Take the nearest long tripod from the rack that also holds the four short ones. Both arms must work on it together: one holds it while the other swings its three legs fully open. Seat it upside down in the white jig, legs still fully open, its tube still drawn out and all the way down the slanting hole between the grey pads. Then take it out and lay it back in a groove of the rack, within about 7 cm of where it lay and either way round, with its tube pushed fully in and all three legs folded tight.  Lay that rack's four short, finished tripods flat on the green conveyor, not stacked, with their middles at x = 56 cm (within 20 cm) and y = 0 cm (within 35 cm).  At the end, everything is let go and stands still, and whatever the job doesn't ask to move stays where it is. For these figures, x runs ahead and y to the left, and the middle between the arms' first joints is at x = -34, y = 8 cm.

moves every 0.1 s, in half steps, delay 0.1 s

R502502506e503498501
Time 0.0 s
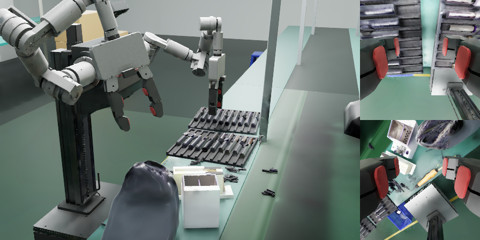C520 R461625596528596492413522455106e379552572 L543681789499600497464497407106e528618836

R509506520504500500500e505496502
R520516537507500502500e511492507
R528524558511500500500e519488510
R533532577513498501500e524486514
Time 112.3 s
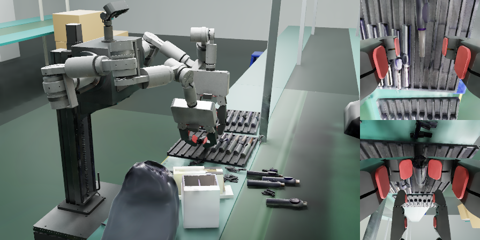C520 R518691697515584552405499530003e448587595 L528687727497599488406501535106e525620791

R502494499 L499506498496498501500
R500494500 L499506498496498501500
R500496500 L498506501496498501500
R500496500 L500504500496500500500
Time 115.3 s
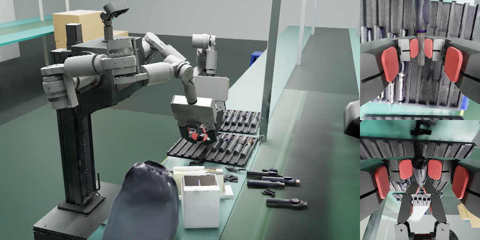C520 R518688697515584552405499530003e448585595 L527694726493597475405501531013e524633802

L499502498500500500493
L500504500
L500506500
L499506498
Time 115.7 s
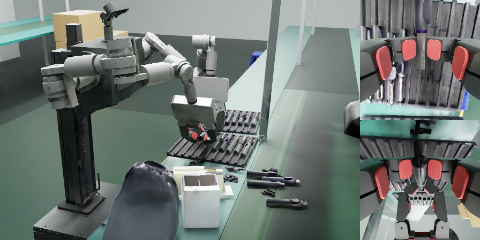C520 R518688697515584553405498530003e448585595 L527695725493597475405501531002e524633802

L499504498
L499504498
L500506500
L500506500
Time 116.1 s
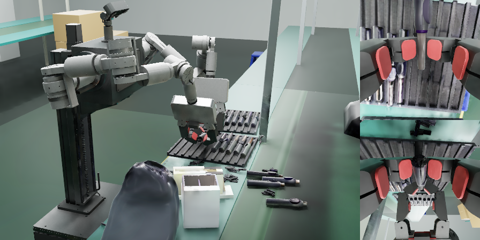C520 R518688697515584552405498530003e448585595 L527695725493597475405501531002e523634802

L499504498
L499504498
L500504500
L500504500
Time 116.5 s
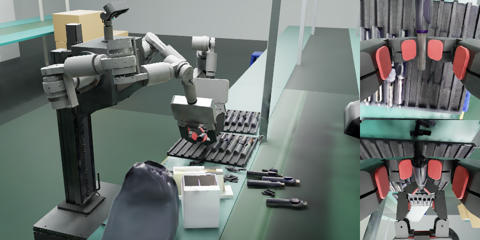C520 R518688697515584552405498530003e448585595 L527696725493597475405501531002e523634802

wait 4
R500498500 L502500506
R500496500 L504500511
L503502514
L502502512
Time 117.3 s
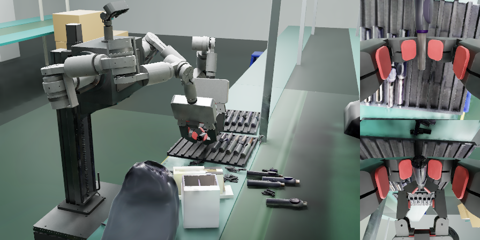C520 R518688697515584553405498531003e448585595 L527696725494596474405502531002e523635803

L500500506
L500500504
R499498498500500500518
R499496498500500500518
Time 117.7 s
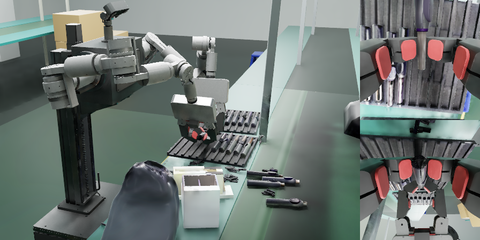C520 R518687698515583553405498530003e448585595 L527696726493596474405502531002e523635804

R499492492500500500540 L501502504
R497488492500500500528
R495484487500500500540
R493480481500500500531
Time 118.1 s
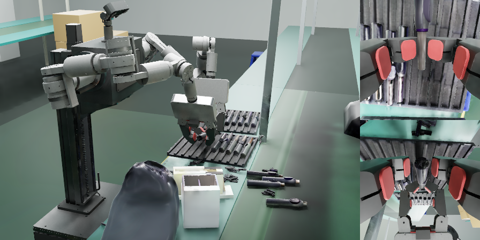C520 R518686695516584552405499531053e447584595 L527697727493597475405502531002e523635804

R495486487500500500513
R495486487503500501526 L499498498498500501500
R494484483504500500536 L499498496494502502500
R492482479504500500507 L498498494494502502500
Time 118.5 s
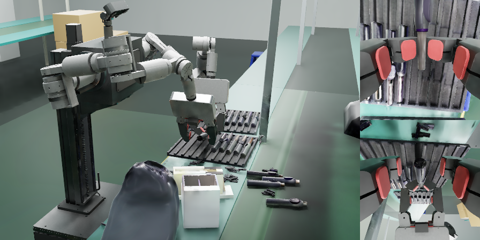C520 R517683693515583553405498530100e446583592 L527697727493597475405502531002e523635804

R494484485 L499498496
R493484488 L499498496494500502500
R493480486503500501500 L498496494492500503500
R490476484 L498496494492500503500
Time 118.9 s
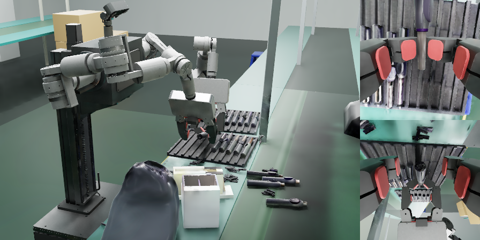C520 R516680689515583554405498530106e443582588 L527696726492595471405502531002e523636806

R492482490504500500500 L498498494494500502500
R494482489 L498498494492500503500
R491478488 L498496494492502501500
R488478490503498501500 L499496492492502501500
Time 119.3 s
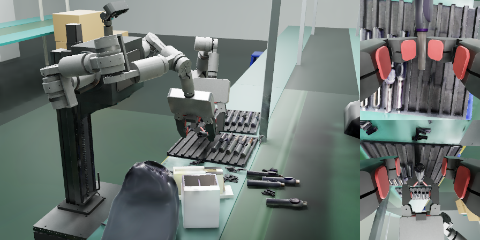C520 R514675686515581556405497530106e440581585 L527696725490594466405502531002e522639809

R493480492 L498498494492500503500
R491480493504500500500 L497498492492500503500
R490476491 L497496491492502503500
R490474491504500500500 L498496490491502503500e498506522
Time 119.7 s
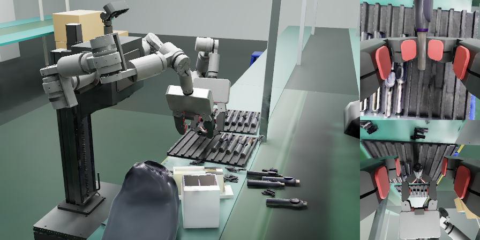C520 R512671684514580558404496529106e438580583 L527695724489591461405502532002e521641812

R492478495 L497496492491500503500e498506524
R492476495 L497498492492500503500
R490474495503498501500 L497496491491500503500
R490474495 L498496488491502503500
